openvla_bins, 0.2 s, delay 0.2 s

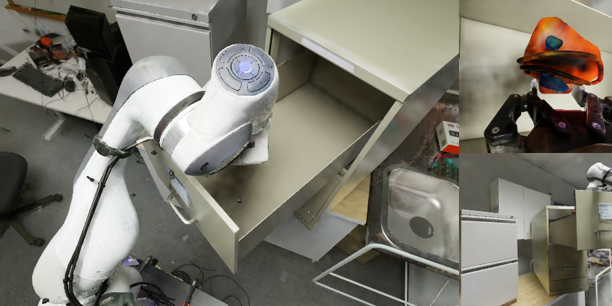R 38 -35 633, 7 18 98, 67 -74 9, 56. Camera 1105, -1 -58 -81

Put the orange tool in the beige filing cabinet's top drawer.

115 139 133 114 124 136 50
